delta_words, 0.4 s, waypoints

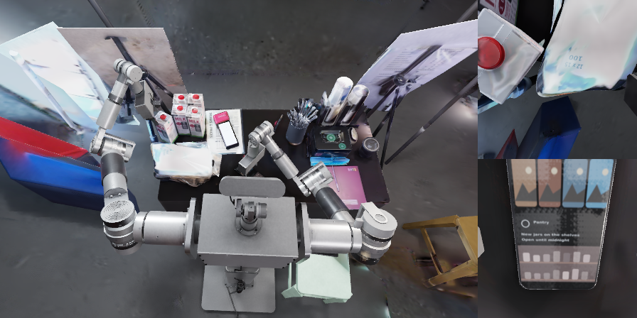R 85 1247 615, 0 100 1, 65 -1 76, 80. L -374 1028 785, 20 98 -3, 17 -6 -98, 80. Camera 1310, 2 88 48, 100 -2 0

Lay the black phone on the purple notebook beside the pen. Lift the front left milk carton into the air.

R right 0 L left 2 up 7 away 27 tipaway 2 cw 24 tipright 3
